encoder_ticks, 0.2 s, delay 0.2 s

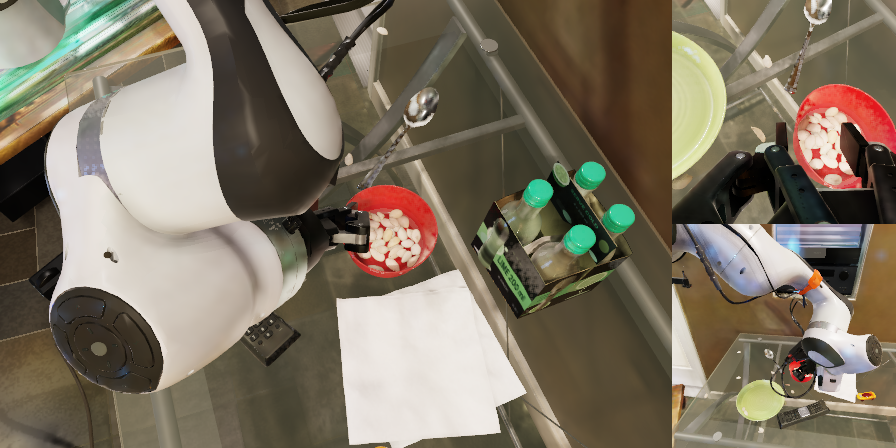R joints -1 36 -10 -102 50 107 21, 586 64 108, -16 71 -69, 88 42 23, 44. Camera 778 -156 631, -30 36 -89, 74 67 2
2039,2454,1932,888,2619,3262,2292,44

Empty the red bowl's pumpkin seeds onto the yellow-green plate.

2043,2478,1951,869,2636,3305,2269,43
